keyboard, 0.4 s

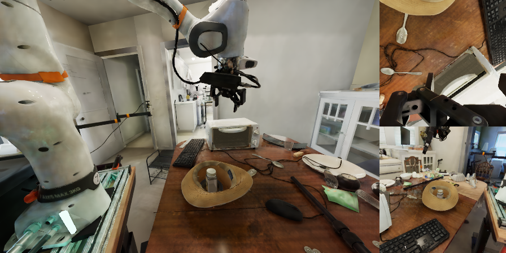R 156 86 553, 6 91 42, -72 -25 64, 89. Camera 458, -2 27 96, 100 8 0

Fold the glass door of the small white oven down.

> d21 f18 w37 i2 q5 l3
